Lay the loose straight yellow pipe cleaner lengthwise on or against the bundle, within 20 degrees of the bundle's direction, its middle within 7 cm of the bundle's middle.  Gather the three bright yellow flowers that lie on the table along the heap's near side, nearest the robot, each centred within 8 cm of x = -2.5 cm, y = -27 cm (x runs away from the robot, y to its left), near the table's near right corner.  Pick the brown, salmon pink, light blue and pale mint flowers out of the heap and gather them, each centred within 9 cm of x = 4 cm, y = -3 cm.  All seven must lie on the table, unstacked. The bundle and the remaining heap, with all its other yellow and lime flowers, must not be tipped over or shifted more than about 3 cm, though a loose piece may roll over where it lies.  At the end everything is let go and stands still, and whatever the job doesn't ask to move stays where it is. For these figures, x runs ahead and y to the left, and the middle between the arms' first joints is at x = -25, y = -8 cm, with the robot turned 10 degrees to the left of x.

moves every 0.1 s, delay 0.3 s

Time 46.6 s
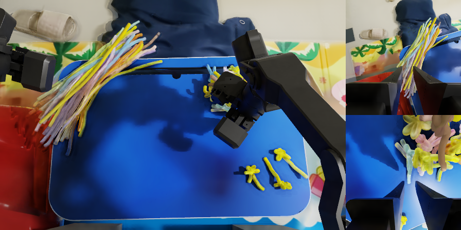C574 R540675299500600501560500580019 L430633316512589543596500473018

R500507500500500500481
R500503500500500500481
R500500499500500500494
hold
hold
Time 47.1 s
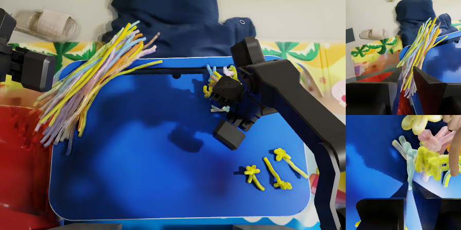C574 R540678299500600501560500580001 L430633316512589543596500473018

hold
R499498498
R497496496
R496493494
R496491493
R498488496
R500486498
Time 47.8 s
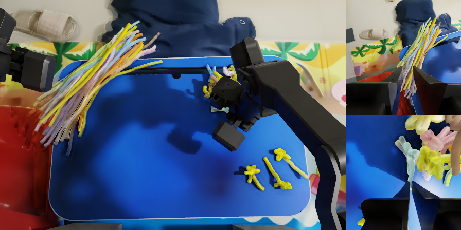C574 R539677298500600501560500580001 L430633316512589543596500473018

R500484500
R500485500
R500485501
R500485501
R500489500
